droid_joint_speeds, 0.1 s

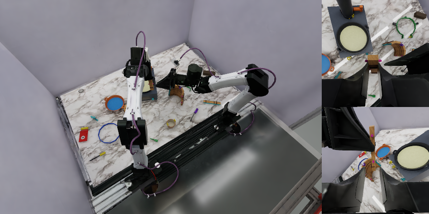R joints 37 79 42 37 -10 28, 325 -2 248, 69 73 0, 64 -60 -49, 34. L joints -32 100 107 -49 12 -7, 374 33 278, 51 -56 -65, -57 -79 23, 19. Camera -183 311 940, 45 -29 -85, -54 -84 0

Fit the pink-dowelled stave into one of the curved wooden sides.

[0.02, 0.26, 0.22, 0.03, 0.02, 0.00, 0.60, 0.00, 0.00, 0.00, 0.00, 0.00, 0.00, 0.94]
